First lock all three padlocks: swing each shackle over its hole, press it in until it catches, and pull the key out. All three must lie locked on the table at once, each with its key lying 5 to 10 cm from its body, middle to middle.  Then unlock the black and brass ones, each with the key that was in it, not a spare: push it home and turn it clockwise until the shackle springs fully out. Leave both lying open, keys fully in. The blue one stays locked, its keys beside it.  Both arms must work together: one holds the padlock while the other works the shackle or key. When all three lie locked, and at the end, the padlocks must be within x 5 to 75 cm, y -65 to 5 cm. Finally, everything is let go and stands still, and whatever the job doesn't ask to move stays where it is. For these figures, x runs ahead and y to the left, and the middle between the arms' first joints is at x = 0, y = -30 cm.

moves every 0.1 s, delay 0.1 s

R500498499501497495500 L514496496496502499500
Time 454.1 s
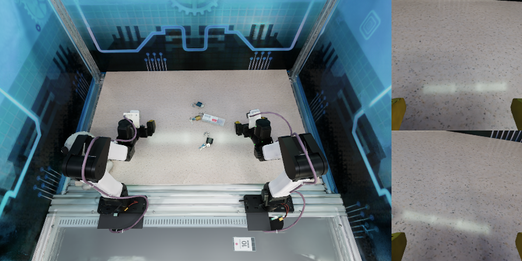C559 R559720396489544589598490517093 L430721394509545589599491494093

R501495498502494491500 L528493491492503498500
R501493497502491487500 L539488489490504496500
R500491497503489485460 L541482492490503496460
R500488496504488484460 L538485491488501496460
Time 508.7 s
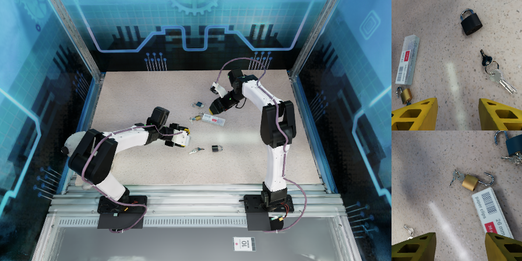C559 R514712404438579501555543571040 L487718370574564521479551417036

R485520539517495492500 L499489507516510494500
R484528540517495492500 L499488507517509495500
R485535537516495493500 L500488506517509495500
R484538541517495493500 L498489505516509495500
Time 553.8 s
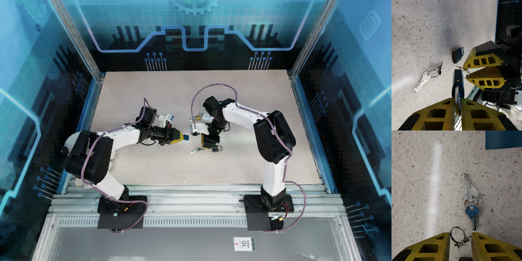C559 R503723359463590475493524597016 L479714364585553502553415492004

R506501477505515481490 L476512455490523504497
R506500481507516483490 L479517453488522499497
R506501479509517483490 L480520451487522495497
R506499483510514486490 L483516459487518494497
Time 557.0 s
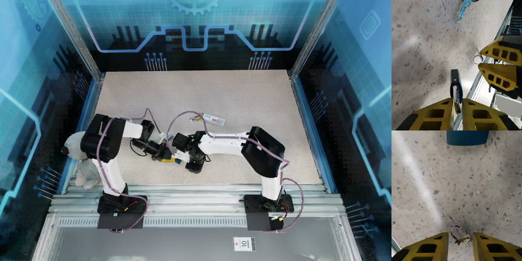C559 R496734340495600500531501595034 L472730346582549470547413487014

R499498500
R500498500
R500498499
R500498499
R499489499502500507500 L491498504
R499482500504500513500 L483497507
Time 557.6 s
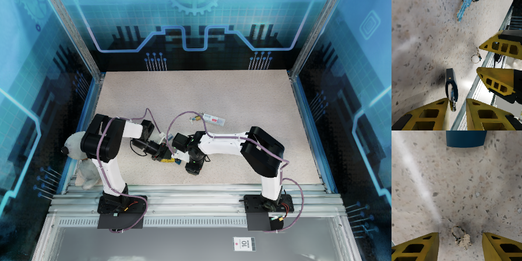C559 R495734340494600501531501595035 L472730346582549470547413486013

R500479499505500514500 L481497507
R501478498505499515500 L482494507
R501483498504499513500 L486494502
R504489497502499511500 L489494499497502502500
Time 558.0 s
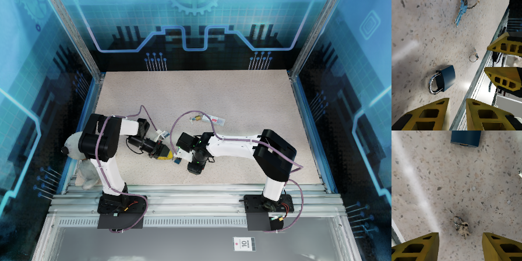C559 R496728339482598507531499595035 L468727348583548472545412484013

R504491497501499510500 L489494500497502502500
R503491497501499509500 L490494500498501502500
R502491497501498509500 L490494500498501503500
R502491496501498509500 L490494500498501503500
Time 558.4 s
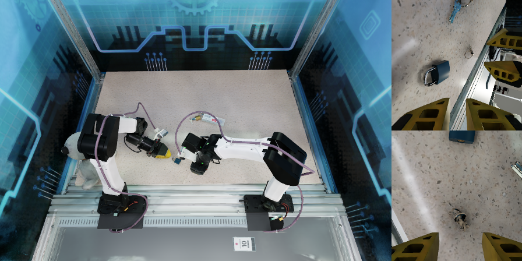C559 R498727339477597509532499595035 L466725348583547471545412485013

R502491496501498509500 L490493502499501503500
R501493497501498508500 L491495503
R499494498500498506500 L493497501
R499495498500498505500 L494498501
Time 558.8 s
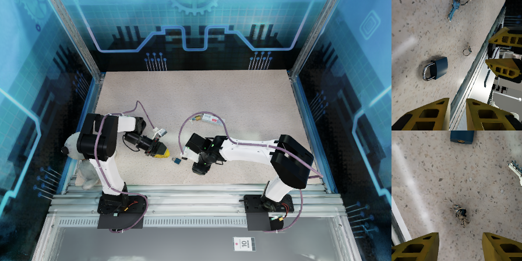C559 R499726339473596510533499595035 L465723348583547470545412486013

R499496498499498504500 L494499501
R500496497499498504500 L494499502
R500496498500498503500 L494499502
R500498498 L496499502
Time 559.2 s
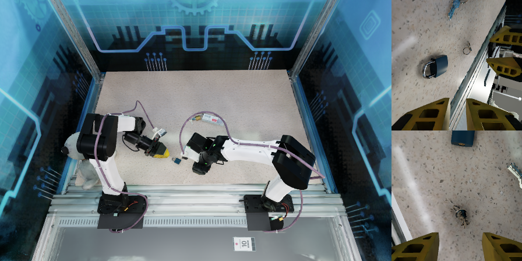C559 R499725338470595509532501595035 L465723349583548470546412485013

L497499500
hold
hold
hold
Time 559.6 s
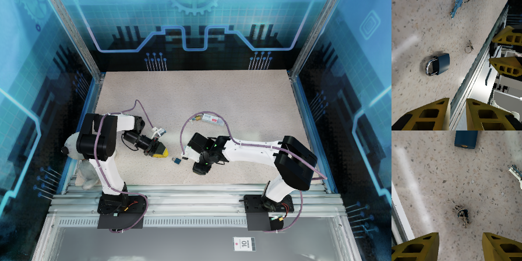C559 R498725338469595509531501595035 L464723348582549469547413486013

hold
hold
R497507501500494503500
R494514502501487506500
R494512502501488505500
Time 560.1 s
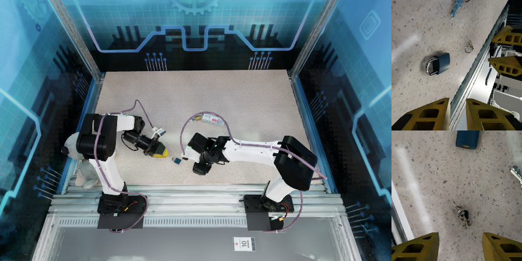C559 R499726338467594508527501596035 L464723348582549469547413486013

R491512502501487506500
R488512503501486507500
R490517502501486506500
R493517501500489503500
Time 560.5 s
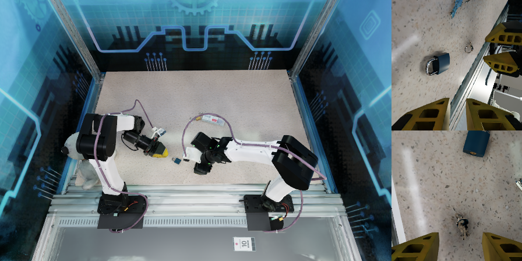C559 R497728340459591505515501599035 L464723348582549470547413485013

R494516499500492502500
R495514499499495501500
R497516499
R498518499
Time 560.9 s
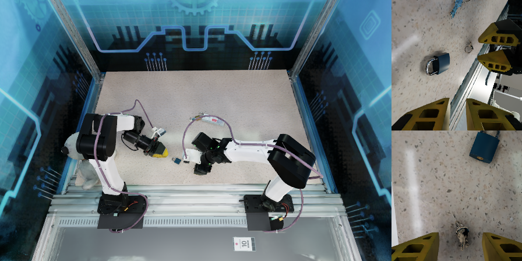C559 R495731339456590504509500600035 L464723348582549470547413485013

R500518499
R500515499
R500512499
R500510499
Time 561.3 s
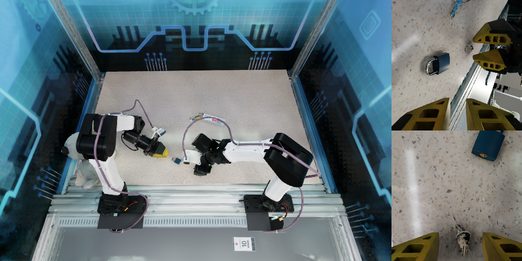C559 R495733339456590504508500600035 L464723348582549470547413485013

R500510499
R501510498498500498500
R501510498498500497500
R501508498498500498500
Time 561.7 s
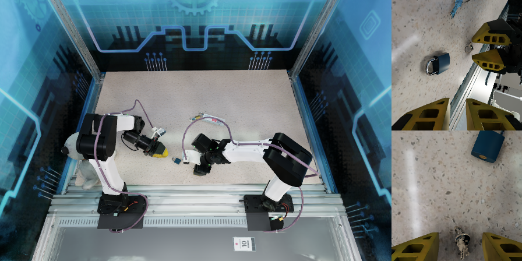C559 R495734339457590503508501600035 L464723348582549470547413485013

R500505499
hold
hold
hold
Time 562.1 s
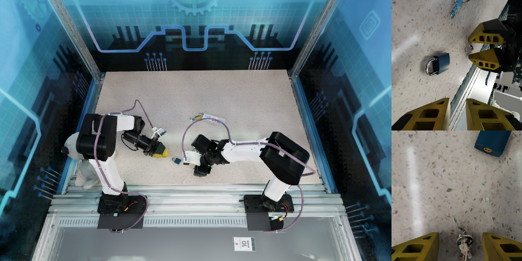C559 R495735339458591502508502600035 L464723348582549470547413485013

hold
R500499500500500500465
R500499500500500500465
R500499500500500500486
R500499500500500500488
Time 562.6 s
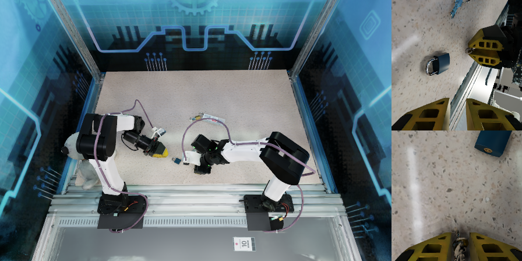C559 R495735339458591502508502600012 L464723348582549470547413485013

R500499500500500500488
R500499500500500500488
R495498502499500494490
R492497503499500489490
R490497505499501486490
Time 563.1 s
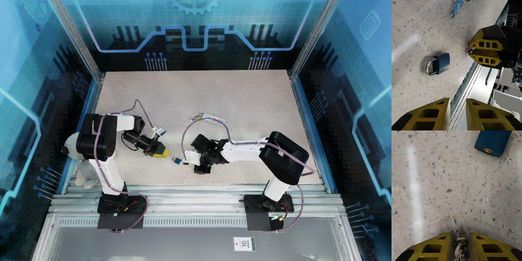C559 R494735340460592501508503600012 L464723348582549470547413485013

R494499503500501485490
R500503500500501484490
R503506500499502483490
R503506501500502484490
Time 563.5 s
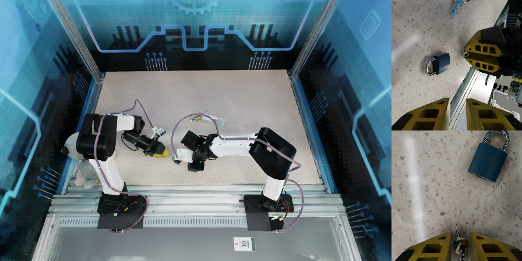C559 R490735341470595499507503600012 L464723348582549470547413485013

R502504502500502485490
R505504500501502488490
R508503499501501490490
R510503498501501492490
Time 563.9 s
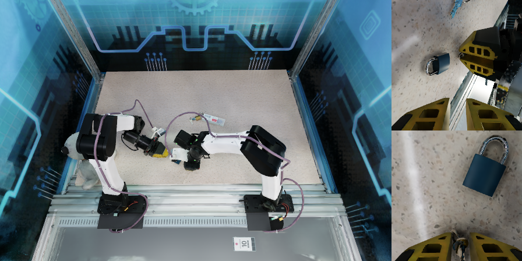C559 R487735343475597500508502600012 L464723348582549470547413485013

R509503498501501492490
R508502498501501493490
R507502498501501493490
R506502498501501495490
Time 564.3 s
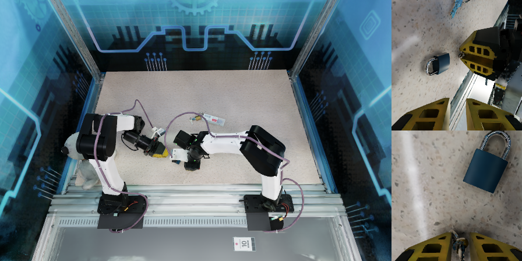C559 R488736342478598500508502600012 L464723348582549470547413485013

R505502499500501496490
R505502499
R503502499
R502502499
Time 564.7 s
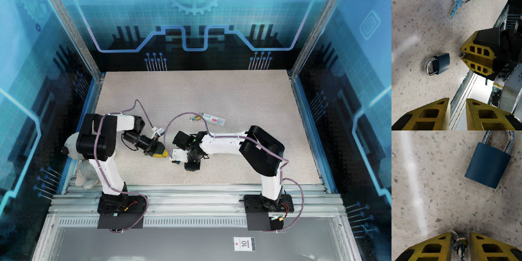C559 R489736342481598500509502600012 L464723348582549470547413485013

R502502499
R502502499
R502502499
R501501499
R501501499
R501501499
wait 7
R501501500500500500522
R501501500500500500522
R501501500500500500517
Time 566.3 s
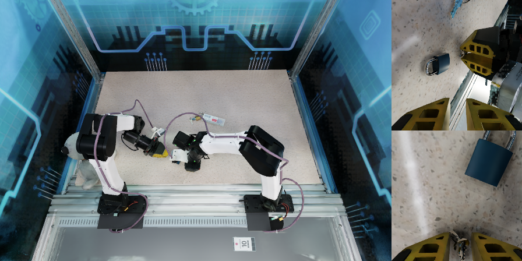C559 R489736341482598499508503600032 L464723348582549470547413485013

R500500504
R500500504
R500500504
R500490504
R500480504
R505470504502501509500
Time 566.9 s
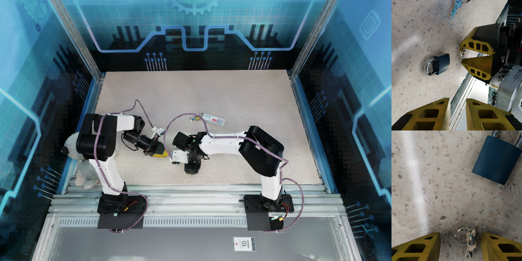C559 R491736340484599498508503600033 L464723349582549470547413485013

R506461505504501519500
R501462506505500521500
R491466508504500519500
R481475510504498516500
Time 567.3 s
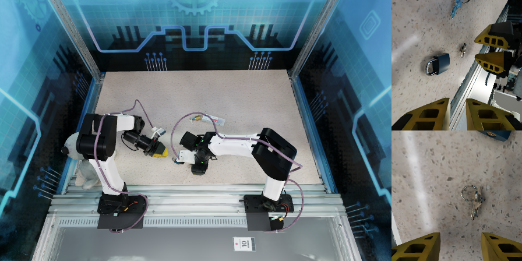C559 R497731339481598499510503599033 L464723349582549470547413485013

R482482508503498514500
R483482508503498513500
R483483508503498513500
R485483507503499512500
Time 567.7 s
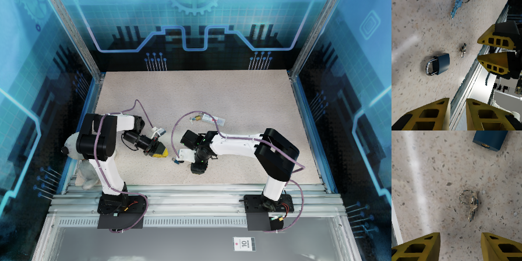C559 R495730340477597499509503600033 L464723349582549470547413485013

R489486506503499509500
R493492503502500505500
R497499501
hold
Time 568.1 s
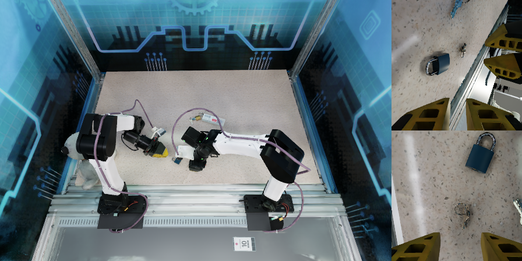C559 R492726341469595501508501600033 L464723349582549470547413485013

R501502500
R501502500
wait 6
R507486508503495505500 L507484511506504503500
R514471515505490511500 L513468523512509506500
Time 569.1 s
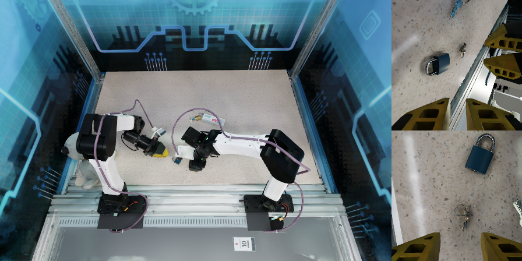C559 R492726341469595501508501600033 L464722350582549470547413484013

R518466521509486516500 L518468532517512509528
R516466522512483519500 L520479526515514512528
R512480518514481518500 L517501519511514515514
R510490517516479517500 L515515519511513516500
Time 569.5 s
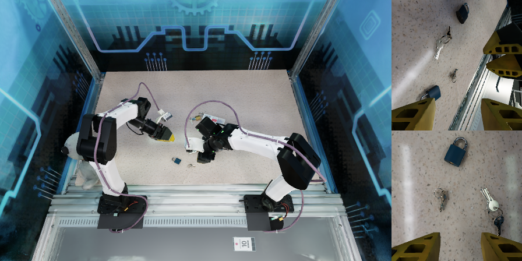C559 R500718350454589506500493600033 L472710364576560476546423456040

R508493519519480517500 L514522524512513517500
R506489521521480518500 L514524527513512517500
R503484523524480518500 L516521532517513516500
R502482523526481518500 L517519534519513516500
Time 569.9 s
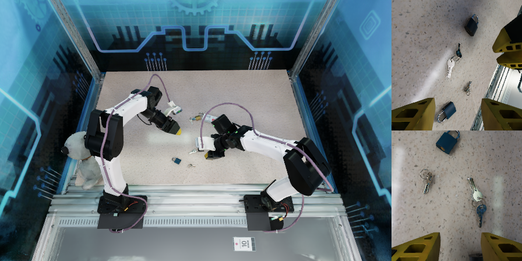C559 R507719355443581510488479597033 L478711374566572478549437440040

R503481522527481516500 L518520536521513515500
R504480522528482515500 L518521538522513515500
R503477522530483514500 L518523541523513515500
R504475521530484513500 L519524544525513514500
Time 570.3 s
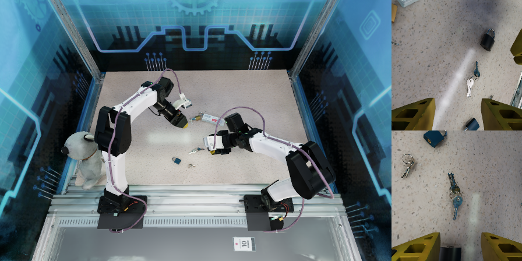C559 R511718362432571519480457588033 L485711384556582487547455424040

R499477514524487510500 L512523532518510512500
R499477514523488508500 L511532530517508511500
R499478512521489507500 L511537529517507510500
R503480512520491506500 L513540531517508509500
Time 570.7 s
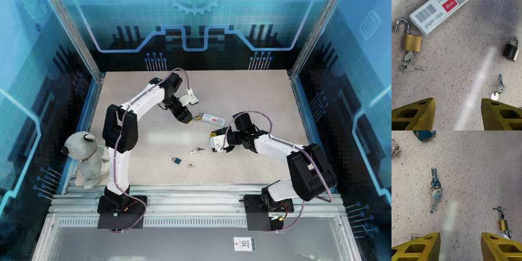C559 R513714366425561525476440576033 L488714393550587497544471415040

R501483509516492505500 L512534526514507508500
R499484506515493505500 L511529525514506507500
R499485506513493505500 L511524525514505506500
R500487505512494504500 L511524524514505506500
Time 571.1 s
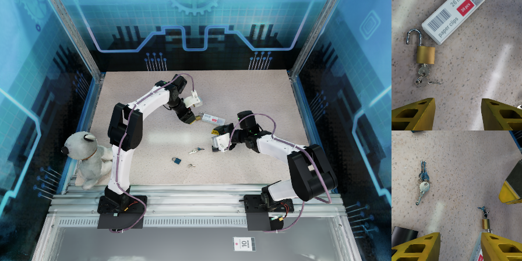C559 R515712369422556528475431568033 L491719397546589503542481411040

R500487506512495504500 L511524522512505506500
R500488504510495503500 L510524519511504506500
R500489503509496503500 L509523518510504505500
R500489504509496503500 L509522517509504505500
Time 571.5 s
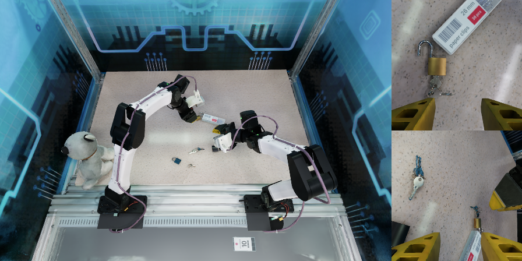C559 R516711370421553530474426562033 L492721401545589509540489409040

R499490503509496503500 L508523516509504505500
R500490503508496503500 L508523516509504505500
R499491502507497503500 L508521513507503505500
R498491501505497503500 L507520510506503505500
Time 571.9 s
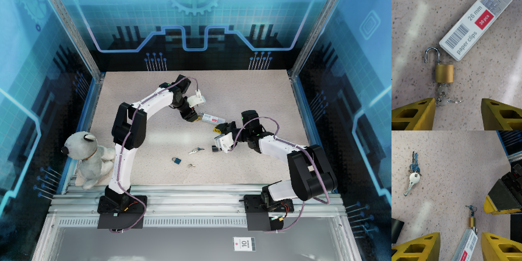C559 R516710371420551532474423558033 L493723403545589512539493408040

R498493500504497503500 L505519509505502505500
R498492500504497502500 L505518508505502505500
R498493500503498502500 L504518508505502505500
R498493500503498502500 L505518508504502504500
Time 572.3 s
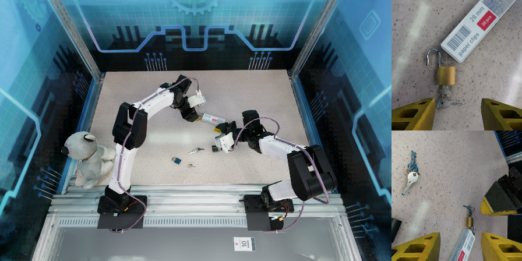C559 R516710371420550532473422557033 L494724404544589513539494408040

R498494501503498502500 L504515506503502504500
R499495501502499502500 L502509505503501502500
R499496500 L500502504
R500498500 L500498503
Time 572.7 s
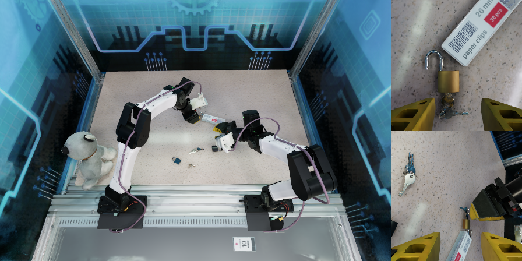C559 R516709371418548531474420555033 L495728406541590515537498407040

hold
L499499498
L499499497
L499500497
L499499498
L499500497
L499499498
L499500497
L499499498
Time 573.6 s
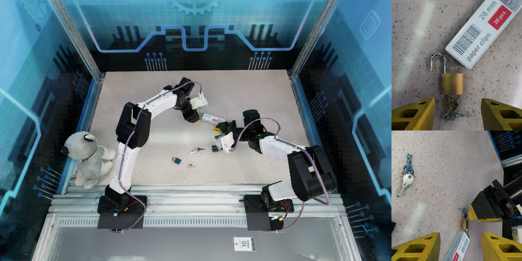C559 R516708371418548531474420554033 L495728406541590515537499407040

L499499498
L500497500
L501496500
L501496501
L501496501
L501496501
L504500504
L507503507
L510507510500499500500
L512509512
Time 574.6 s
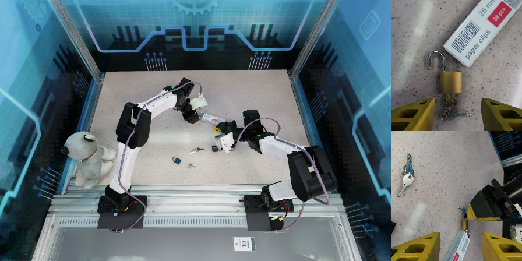C559 R516708371418548531475420555033 L495727407541590516537500407040

L511517509498498501500
L506526502496498502500
L503529499496498502500
L502527500496498502500
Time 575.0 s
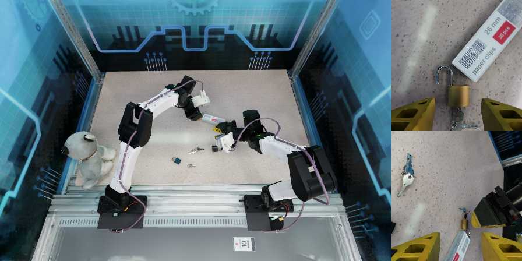C559 R516708371418548531475420555033 L498727409542589517537500407040

L501529500497498502500
L500531499496498502500
L500530498496498503500
L500528498496498503500
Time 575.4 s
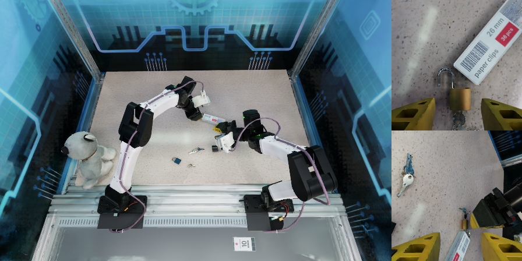C559 R516708371418548531475420555033 L498728410543588518537501407040

L499527498496498503500
L499526497496498503500
L499526497495498503500
L499524497496499503500
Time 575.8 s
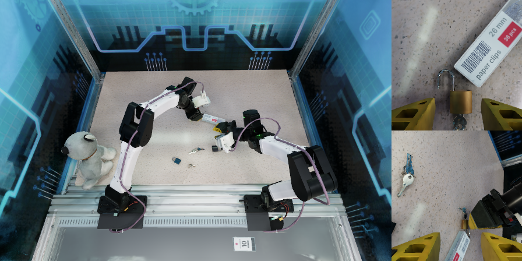C559 R516708371418548531475420555033 L498731409543589517537500407040

L499515498497499502500
L499503500
L500497501
L500497501
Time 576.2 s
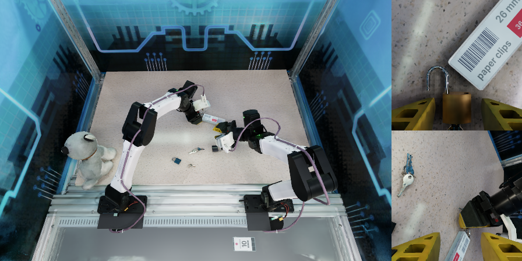C559 R516708371418548531475420555033 L498736409541590515538498408040

L500497501
L500497501
L500497501
L500497501
L500497501
L500497501
L500497501
L500497501
L500497501
L500497501
L500497501
L500497501
L500497501
L500497501
L500497501
L500497500
L500498500
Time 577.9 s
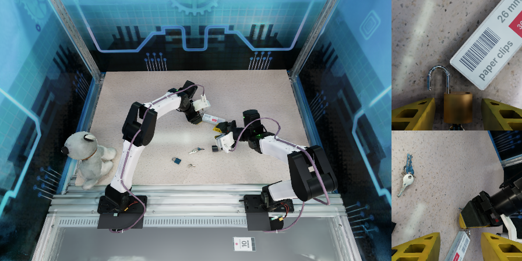C559 R516708371418548531475420555033 L498736409540590515538498408040

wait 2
L500498500500500500460
L500498500500500500460
L500498500500500500478
L500498500500500500477
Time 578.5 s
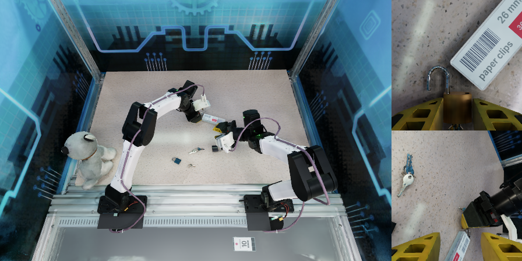C559 R516708371418548531475420555033 L498735409540590515538498408024

L500498500500500500477
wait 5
R495500503505496501500 L500484500
R490500505509493503500 L500469500
R485500508513490504500 L500457500
R481498508516487506500 L497451494500504499490
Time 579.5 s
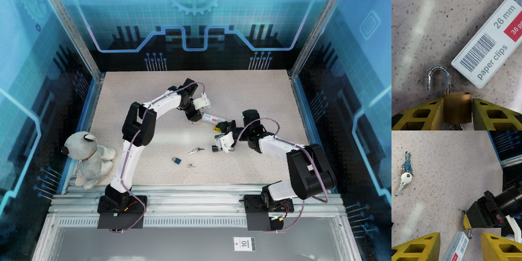C559 R515710373417546531474419552033 L498730410540590515538498408024

R478494508519485507500 L494449486500507498490
R479491507519485507500 L492454482499509498490
R477490509522484508500 L491466471498516496490
R473488510525482509500 L489476464498521494490
